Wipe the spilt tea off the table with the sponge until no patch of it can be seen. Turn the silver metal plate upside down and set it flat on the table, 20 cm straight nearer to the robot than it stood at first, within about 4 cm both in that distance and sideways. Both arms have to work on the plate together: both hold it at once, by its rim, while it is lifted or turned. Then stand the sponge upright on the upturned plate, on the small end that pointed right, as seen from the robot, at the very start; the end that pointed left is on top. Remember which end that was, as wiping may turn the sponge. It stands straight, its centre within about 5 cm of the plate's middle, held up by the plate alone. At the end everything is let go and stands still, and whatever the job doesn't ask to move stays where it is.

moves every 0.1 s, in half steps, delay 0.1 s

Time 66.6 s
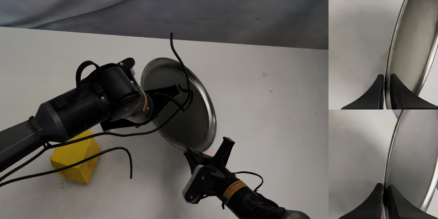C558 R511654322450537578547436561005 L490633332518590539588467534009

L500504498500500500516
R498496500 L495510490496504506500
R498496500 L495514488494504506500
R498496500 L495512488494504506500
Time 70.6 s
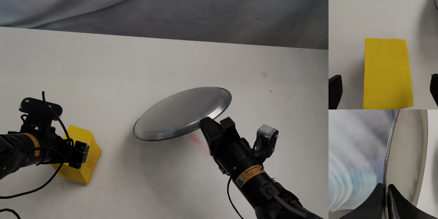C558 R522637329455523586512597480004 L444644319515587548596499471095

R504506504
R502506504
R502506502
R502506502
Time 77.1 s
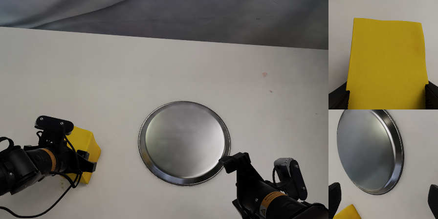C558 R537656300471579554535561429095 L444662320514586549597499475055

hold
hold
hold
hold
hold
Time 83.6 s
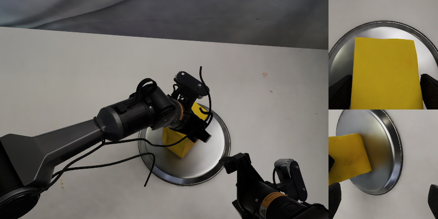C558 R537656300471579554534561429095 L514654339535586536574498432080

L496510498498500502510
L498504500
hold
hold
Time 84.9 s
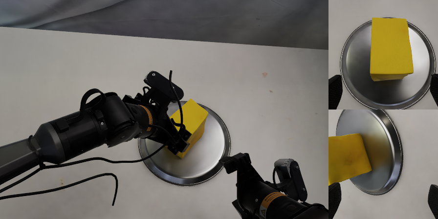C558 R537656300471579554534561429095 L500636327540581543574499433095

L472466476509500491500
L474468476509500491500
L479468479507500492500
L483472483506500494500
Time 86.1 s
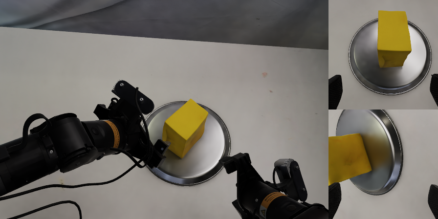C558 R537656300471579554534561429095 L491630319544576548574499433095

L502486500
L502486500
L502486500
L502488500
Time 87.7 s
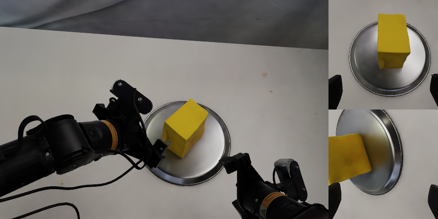C558 R537656300471579554534561429095 L491628319545575549574499433095

hold
hold
hold
hold
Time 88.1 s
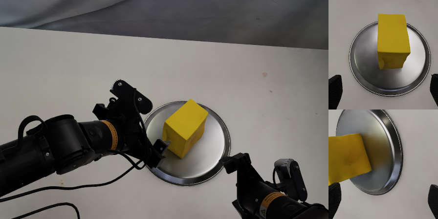C558 R537656300471579554534561429095 L491628319545575549574499433095

done
